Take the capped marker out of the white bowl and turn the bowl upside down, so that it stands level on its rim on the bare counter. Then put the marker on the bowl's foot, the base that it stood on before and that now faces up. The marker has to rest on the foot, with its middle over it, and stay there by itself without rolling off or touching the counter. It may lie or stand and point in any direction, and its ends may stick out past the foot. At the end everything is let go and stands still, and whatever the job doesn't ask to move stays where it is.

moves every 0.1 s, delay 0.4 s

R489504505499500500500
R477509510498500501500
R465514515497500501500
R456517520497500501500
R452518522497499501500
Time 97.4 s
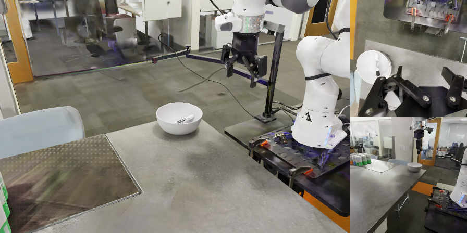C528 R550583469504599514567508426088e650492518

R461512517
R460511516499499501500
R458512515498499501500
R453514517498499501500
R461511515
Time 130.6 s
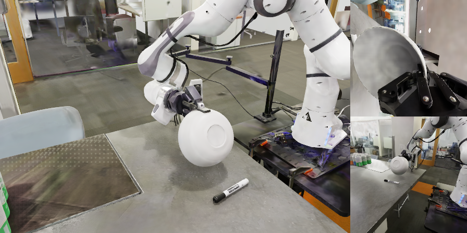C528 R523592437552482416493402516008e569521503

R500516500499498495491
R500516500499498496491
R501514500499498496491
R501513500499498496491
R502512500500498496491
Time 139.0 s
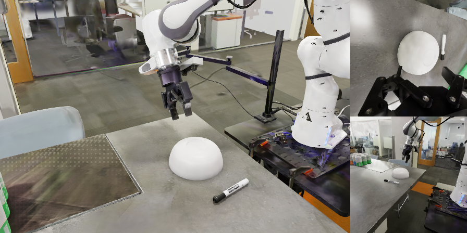C528 R506611460529584454545446429088e594500496

R498502500
R498502500
R498502500
R498502500
R498502500
R498502500
R498502500
R498501500
R498501499
R497500499
R497499499
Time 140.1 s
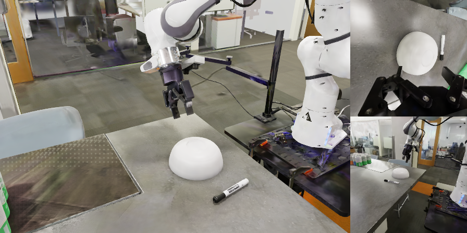C528 R507610460528584454545446429088e596500496

R498499499
hold
hold
hold
hold
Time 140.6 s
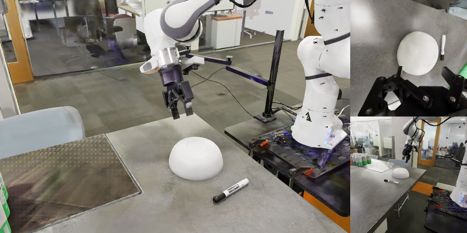C528 R507611460528584455545446429088e596500496

R507495490503499502500
R513490481506499504500
R520487470510498506491
R528484462511498508491
R535484459512498509493
R538487461511499509500
R539492464510499508495
R539495466510499508495
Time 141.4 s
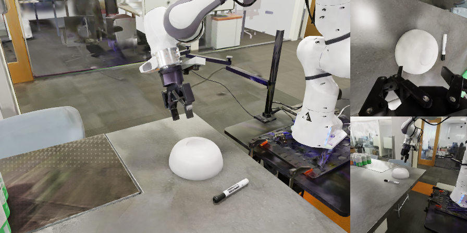C528 R507610455527588460548452427082e598499495

R530498479507500506500
R529500479507500506500
R529501478507500507500
R531501473509499507500
R527500478507499506500
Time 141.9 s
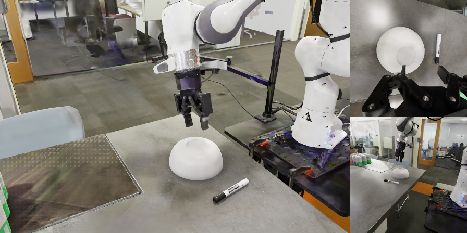C528 R517607438519595474555468423073e608495494

R528502476507499506493
R528506476507500507493
R529508474508500507495
R529514474508499507500
R526518477508499506500
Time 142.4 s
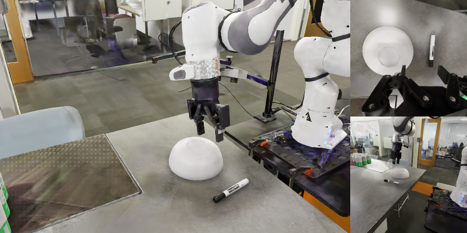C528 R526608426512598485560481422072e612494492

R521521482507499506500
R513518490505500504500
R508518494503500503500
R506517497503501503500
R505516499503501503500
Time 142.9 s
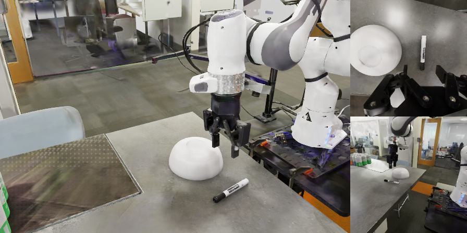C528 R535612415505600495562493422066e614494489

R507515498502500502500
R507513498
R507511499502500502500
R506511500
R506510499
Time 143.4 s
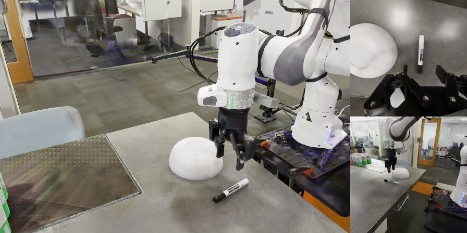C528 R536617412502600498563498422066e612495486

R506510499
R506507501
R505505502
R504503503
R504502503
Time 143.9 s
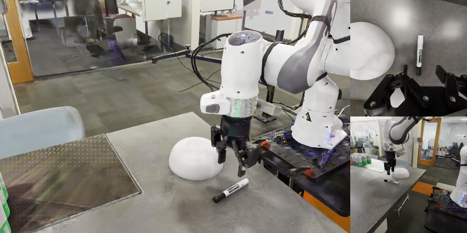C528 R537621411501600500563499423066e611496483

R504502503
R504502503
R504502503
R504500502
R503499502
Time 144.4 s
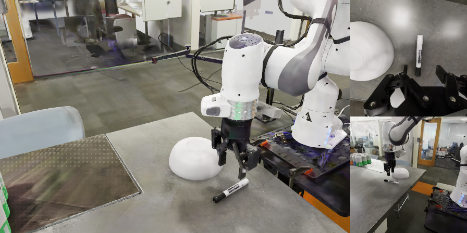C528 R538622410501600500563500422066e611496483

R502497501
R501497501
R501497501
R501497501
R501498501
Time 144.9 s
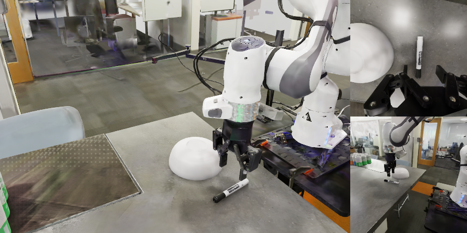C528 R538623411500600501563500422066e611496483

hold
hold
hold
hold
hold
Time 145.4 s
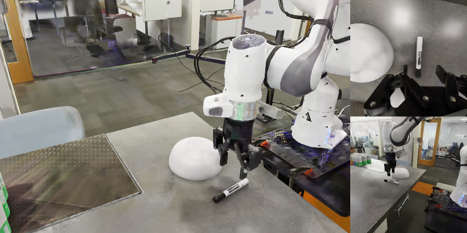C528 R539622411500600500563500422066e612496483

R500511500501500500483
R500521500501500500483
R500531499501500500477
R498539497500500500486
R497540496500500500488
R496537496500500500495
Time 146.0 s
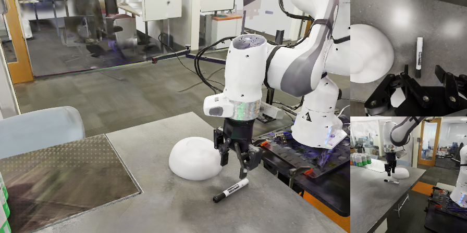C528 R539623411500600501563501422058e611496483

R496529496
R496522496
R496515496
R496511496
R496508496
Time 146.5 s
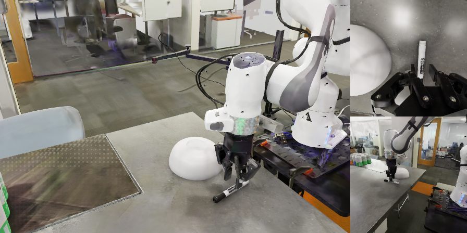C528 R540633412500600501563501422037e608498479

R496507496
R496507496
R496507496
R497506496
R497505497
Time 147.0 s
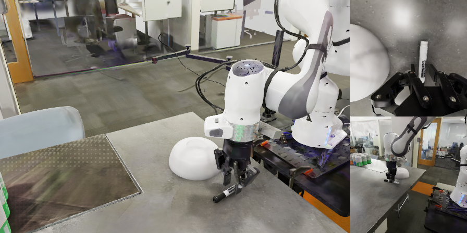C528 R540637412500600501563501423037e607500477

R497502497500500500462
R497500497500500500462
R498499498499500500466
R500499499500500499475
R501499500500500499485
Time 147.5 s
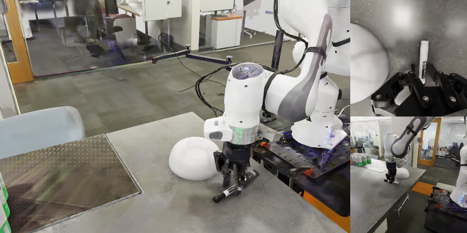C528 R539639411499600501563502423036e606501477

R501499500500500499485
R501499501500500499485
hold
hold
hold
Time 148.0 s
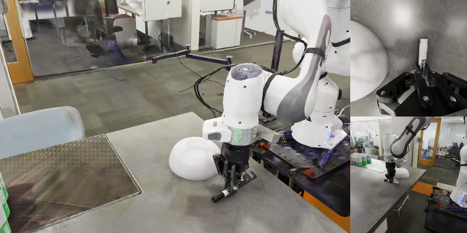C528 R538639410499600501563501422015e605501476

R502500501
R502490501
R502480501
R501462501
R501445502
R498436509
R495432516
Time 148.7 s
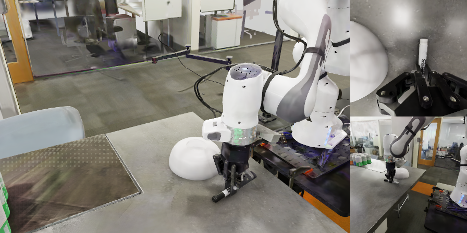C528 R538638410500600501563501422015e606501477

R492443523
R490456528
R493474523
R496488516
R500496510
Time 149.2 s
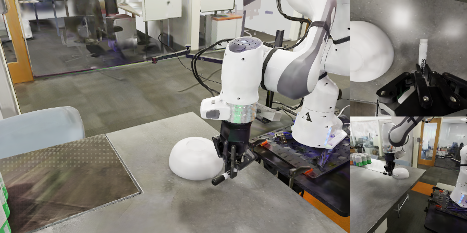C528 R537621411501600501563500422015e610497483

R502499507
R502499507
R502499506
R501499506
R501499506
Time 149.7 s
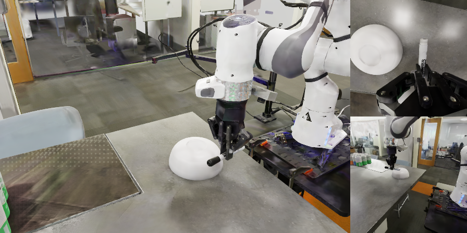C528 R534613415501600500563500422015e614494488

R501498505
R501498503
R501498501
hold
hold
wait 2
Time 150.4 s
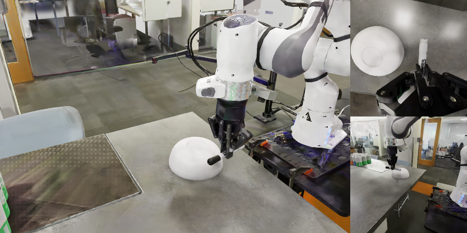C528 R535613417500600501563501423015e614494489

hold
R492500510
R485499520
R477499531
R473498539
R472497542
R480497530
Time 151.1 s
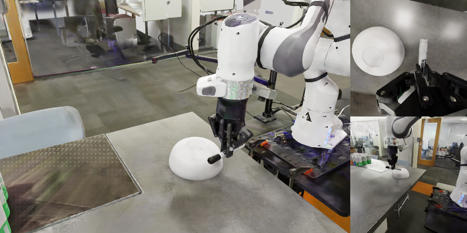C528 R534612419500600501563501422015e614494490

R481497529
R481497530
R481497531
R479504533
R479511533
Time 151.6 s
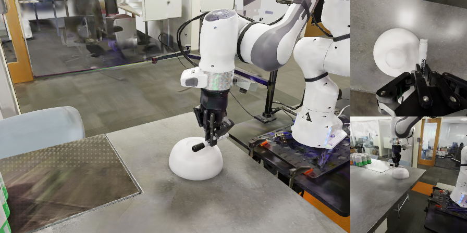C528 R525612431500600502562502422015e613493492

R485519522
R489526512
R492526501
R493523496
R493518495
